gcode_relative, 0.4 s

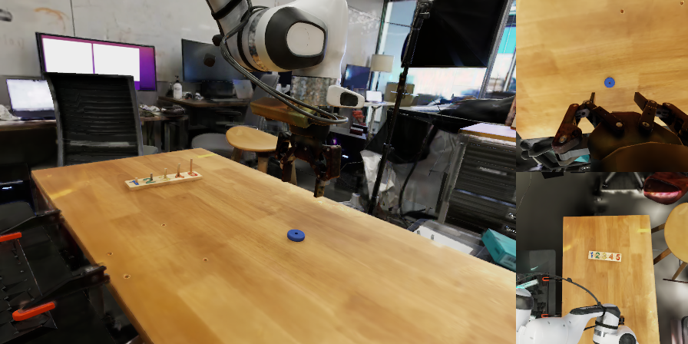R 591 -161 114, 0 -1 -100, 9 100 -1, 88. Camera 126 -507 334, 66 68 -32, 73 -68 8

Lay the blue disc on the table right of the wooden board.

G91 G1 X-0.1 Y0.4 Z-0.2
